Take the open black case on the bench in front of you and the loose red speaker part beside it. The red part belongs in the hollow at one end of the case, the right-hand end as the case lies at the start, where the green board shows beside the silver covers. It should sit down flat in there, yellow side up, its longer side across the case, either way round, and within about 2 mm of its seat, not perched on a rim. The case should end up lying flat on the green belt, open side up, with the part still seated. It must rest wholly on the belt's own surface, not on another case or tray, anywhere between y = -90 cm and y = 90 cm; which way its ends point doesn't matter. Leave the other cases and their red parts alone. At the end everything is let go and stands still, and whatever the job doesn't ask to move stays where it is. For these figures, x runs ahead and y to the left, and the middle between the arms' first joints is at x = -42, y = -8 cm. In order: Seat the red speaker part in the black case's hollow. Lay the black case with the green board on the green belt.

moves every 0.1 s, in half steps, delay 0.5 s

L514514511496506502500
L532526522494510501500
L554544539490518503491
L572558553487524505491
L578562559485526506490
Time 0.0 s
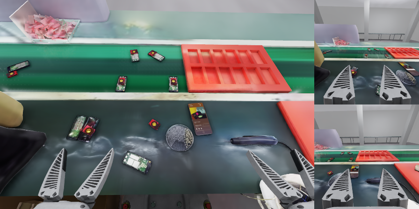C560 R581597268497538592600501503119e566543107 L454598268500537593600499501119e454544106

L577560561485526506494
L573560563487526505492
L572558564488526506495
L569558563486524507500
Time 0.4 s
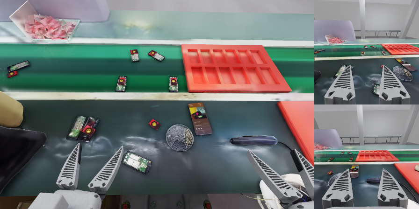C560 R581597268497538592600501503119e566543107 L462605273507542590600500492112e449553112

L565558565486524507500
L553550563489522506500
L542544555491518505500
L529532539492512502500
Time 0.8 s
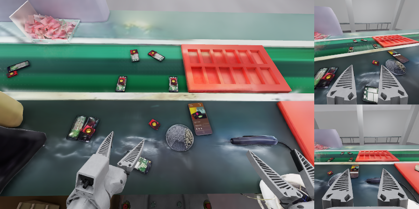C560 R581597268497538592600501503119e566543107 L478619283522553582597501474100e440573133

L517520529495508503500
L510510515
L503504505
hold
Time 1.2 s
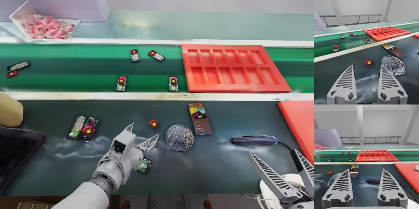C560 R581597268497538592600501503119e566543107 L491631295532561572591501459099e434584157

L504502498
L504502498
L504502498
hold
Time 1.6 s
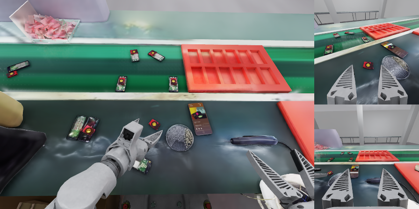C560 R581597268497538592600501503119e566543107 L494634300535564569589501454099e433586168

hold
L510510511499502498472
L519518524499502498472
L521516532502502499473
L518514534504502500486
L509514531503500501493
L505512527
L502506521
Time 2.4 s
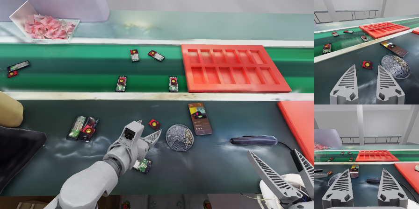C560 R581597268497538592600501503119e566543107 L495637300536565567588500453075e433586169

L499502516
L498498510
L497498506
L496498505
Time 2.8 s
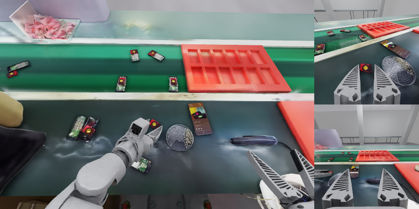C560 R581597268497538592600501503119e566543107 L499641305537565566588499452054e435587174

L496498505
L496498505
L497498504
hold
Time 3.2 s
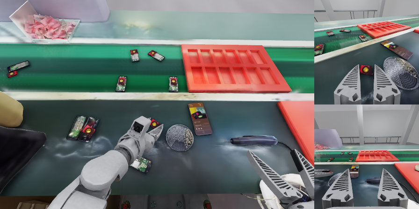C560 R581597268497538592600501503119e566543107 L500642306537565567588499452054e435588176

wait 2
L498500501500502500481
L500500500500502500481
L500500500500500500492
L500500500500500500492
L500500500500500500492
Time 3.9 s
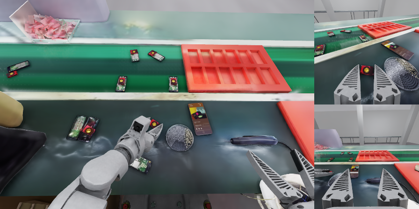C560 R581597268497538592600501503119e566543107 L500642307536564567588500452054e436588176

L500488500
L500476500
L498466492500518500490
L495464482497534499490
L485466472497556504490
L483468464496572505490
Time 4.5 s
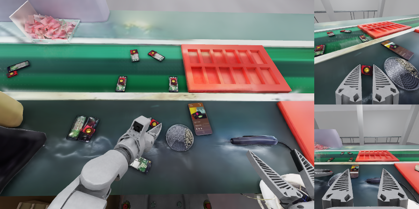C560 R581597268497538592600501503119e566543107 L500641307537564567588500452043e434587176

L466478461497570506490
L463480463498562505490
L470486459499554503490
L472488463499548503490
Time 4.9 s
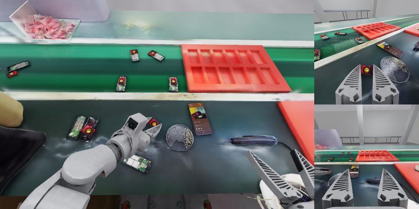C560 R581597268497538592600501503119e566543107 L500635304549565559578498437043e425582181

L474492459498542501490
L476492463498538501490e477442546
L478496457498534501490e478442541
L466490468502530504490
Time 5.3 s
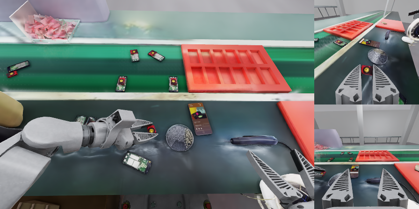C560 R581597268497538592600501503119e566543107 L497631294569567527540496408043e406565194

L475496461501526502490
L480502461500524500490
L481510460498520501490e490466519
L482508465498518501490e488460520
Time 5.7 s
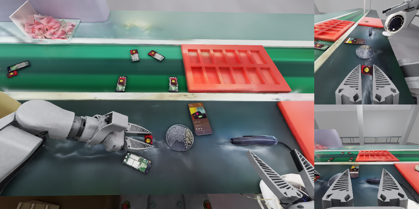C560 R581597268497538592600501503119e566543107 L494631283574567503510493401043e402555202

L476504479503514501490
L482506478503514501490
L489510474504514500490
L490508480511512499490e490470503
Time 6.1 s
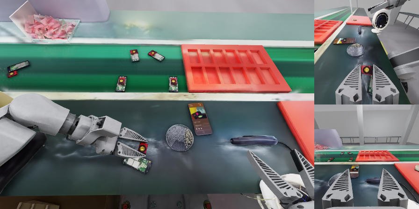C560 R581597268497538592600501503119e566543107 L490631274573567488491492401043e400550206

L492512480515506499490e482460491
L489502492520502499490
L493506486515502499490
L497508486512500498490
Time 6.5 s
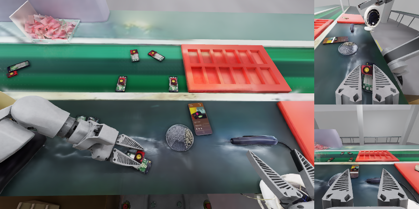C560 R581597268497538592600501503119e566543107 L487633268571568481481493402043e399545208

L500506491506500499490
L498504492
hold
hold
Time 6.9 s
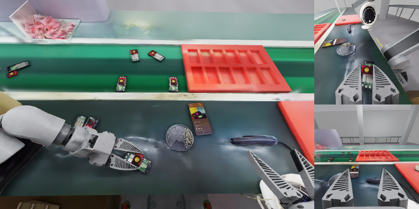C560 R581597268497538592600501503119e566543107 L485635266571569486477504403043e396539206

L513502495
L525506492
L530510489
L528512488
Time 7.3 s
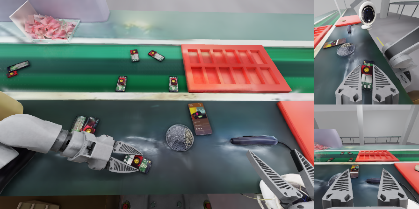C560 R581597268497538592600501503119e566543107 L485636265571569489477508403043e395538204

L520512492
L512512496
L505512497
L502510499
L499510498
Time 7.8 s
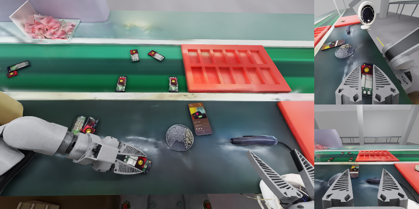C560 R581597268497538592600501503119e566543107 L489636264571569489476509403043e396539204

L500508496
L500504496
L500502496
hold
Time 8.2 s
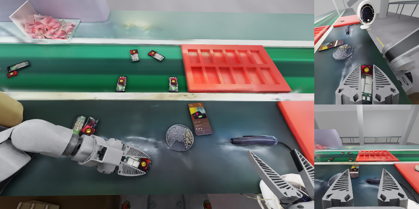C560 R581597268497538592600501503119e566543107 L491638263571569489476509403043e396540204

hold
hold
hold
L502500499500500500518
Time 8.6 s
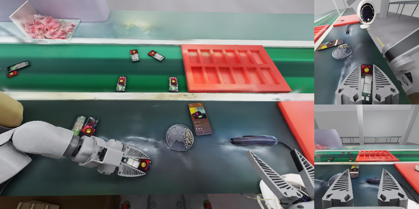C560 R581597268497538592600501503119e566543107 L491639262571569489477508403043e396540204

L500500500500500500518
L493502504490500503513
L487504509482500505500
L479502520488498504500
L474500523
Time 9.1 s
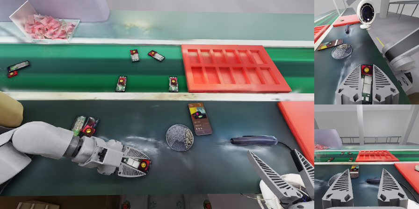C560 R581597268497538592600501503119e566543107 L491639262571569489477508403045e396540204

L473502514
L482502509e499486516
L491502505e499484516
L488496515
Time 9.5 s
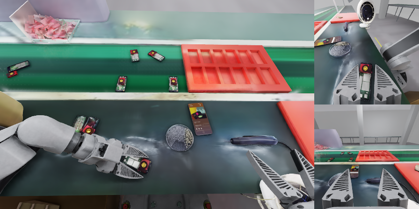C560 R581597268497538592600501503119e566543107 L489640262570570484476501403059e397542206

L494496510
L499496503
hold
hold
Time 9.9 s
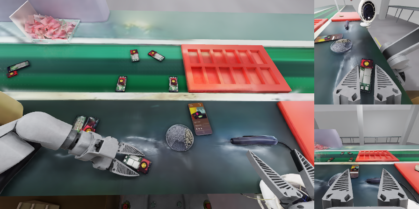C560 R581597268497538592600501503119e566543107 L485642263570570483477499403060e398542208

hold
hold
hold
hold
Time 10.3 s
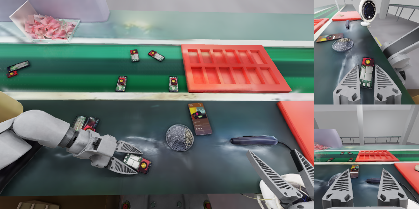C560 R581597268497538592600501503119e566543107 L484642265569570483477500403060e398540209

hold
L500500500500500500480
L500500500500500500480
L500500500500500500492
L500500500500500500493
L500500500500500500493
L500486500
L500472500
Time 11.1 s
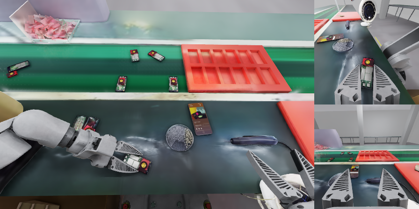C560 R581597268497538592600501503119e566543107 L484641265569570483477500403048e397540209

L498468522500492500490
L498468539500484500490
L498470582501468502490
L496472615499456503490
L497480628498454501490
L499484629500454500490
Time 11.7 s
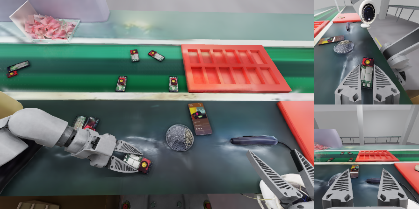C560 R581597268497538592600501503119e566543107 L484637265570569484477500403048e397538209

L501490632500452500490
L502494630498454501490
L502496630498454501490
L502494634500452500490
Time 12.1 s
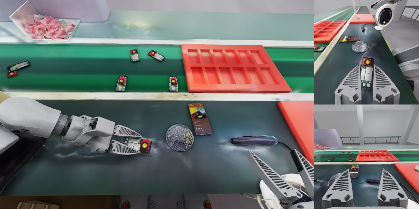C560 R581597268497538592600501503119e566543107 L484632283572570501501500400048e396536209

L503500631499454498490e543554539
L504504629499454498490e553558545
L508514624497454499490
L509512626497454499490
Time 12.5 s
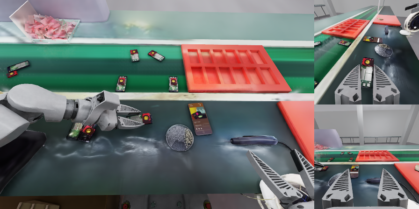C560 R581597268497538592600501503119e566543107 L484630310567570525534501406048e399541213

L508514629499454498490
L509520626499454498490
L511528603499462498490
L514530583499468498490
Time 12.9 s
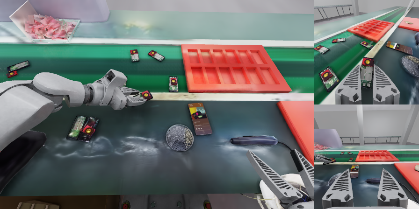C560 R581597268497538592600501503119e566543107 L483630337555570546564501423048e408550222

L510530554499478498490
L511524530499486498490
L501514515500492500490
L501502506
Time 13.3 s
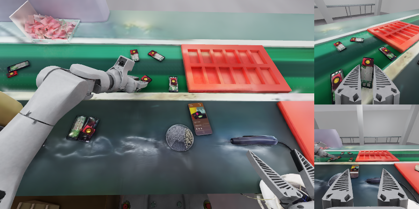C560 R581597268497538592600501503119e566543107 L483635363537570561585501448048e423556234

L497498504
L496498502
L496498502
L496500502
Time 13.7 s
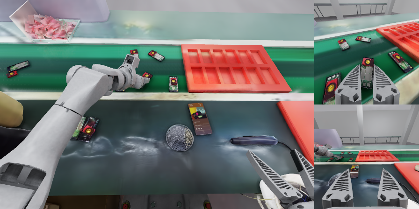C560 R581597268497538592600501503119e566543107 L484641372528570565592499461048e434558240

hold
hold
L500506500
L502514499
L502516499
